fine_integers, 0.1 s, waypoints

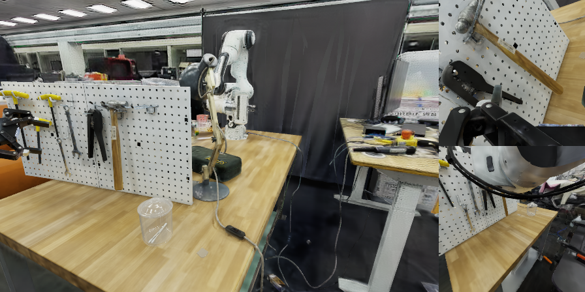R 446 260 265, 82 -49 -29, -54 -53 -65, 88. Camera 170 -492 444, 82 49 -30, 52 -86 1
44571,26037,26535,-19464,14528,-17828,8758

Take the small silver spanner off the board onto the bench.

45548,30717,23292,-20542,9218,-19636,8758
